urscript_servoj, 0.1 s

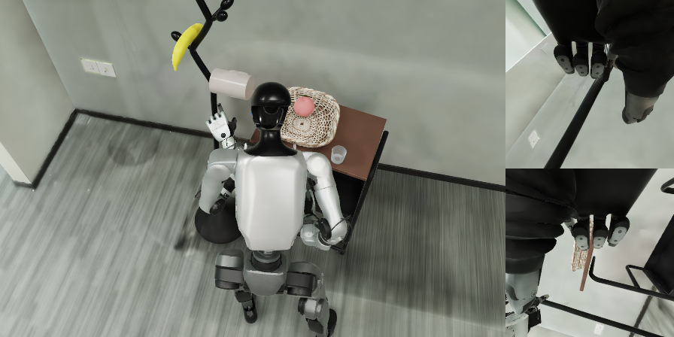R joints 21 -15 9 10 -47 -67 -67, 33 -90 752, 61 79 11, -79 60 6, 91, tips -27 -51 133, -35 -166 122, -3 -86 83, 11 -91 81, 23 -97 75. L joints -36 11 -39 -41 79 66 27, 270 120 888, 92 -32 -22, 38 66 65, 61, tips -2 65 139, -3 143 138, 9 90 84, 21 92 80, 32 98 73. Camera -760 99 2098, 55 -4 -83, -7 -100 0
servoj([0.3752, -0.2694, 0.1570, 0.1696, -0.8160, -1.1750, -1.1724]) # right
rq_move(0) # right
set_thumb([-0.027, -0.051, 0.133]) # right
set_index([-0.035, -0.166, 0.122]) # right
set_middle([-0.003, -0.086, 0.083]) # right
set_ring([0.011, -0.091, 0.081]) # right
set_little([0.023, -0.097, 0.075]) # right
servoj([-0.6284, 0.1838, -0.6825, -0.7163, 1.3839, 1.1589, 0.4795]) # left
rq_move(88) # left
set_thumb([-0.002, 0.065, 0.139]) # left
set_index([-0.003, 0.143, 0.138]) # left
set_middle([0.009, 0.090, 0.084]) # left
set_ring([0.021, 0.092, 0.080]) # left
set_little([0.032, 0.098, 0.073]) # left

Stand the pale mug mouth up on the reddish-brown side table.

servoj([0.3829, -0.2691, 0.1787, 0.0679, -0.9431, -1.2620, -1.2473]) # right
rq_move(92) # left
